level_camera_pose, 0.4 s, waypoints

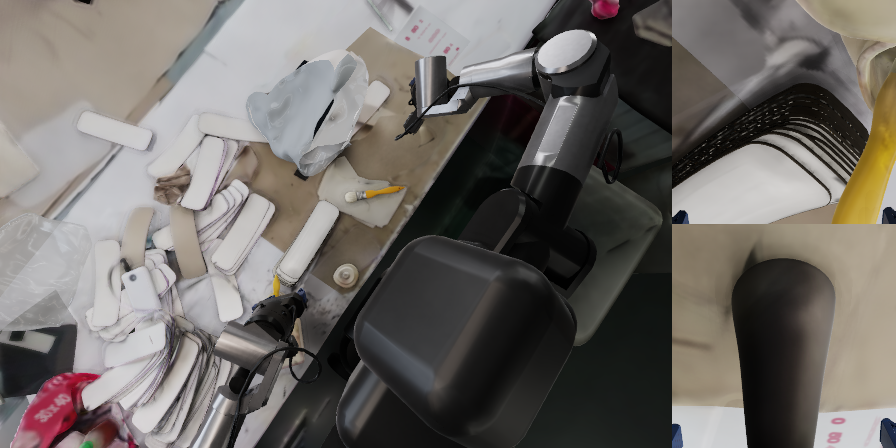R 284 911 529, 28 86 42, -84 0 55, 76. L -128 894 -37, 8 95 29, -95 16 -25, 71. Camera 1037, 0 99 16, 100 0 0
R571728382528586542416500555076 L468724241508595529405516475071

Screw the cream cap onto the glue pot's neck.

L484730246505598519427516434096
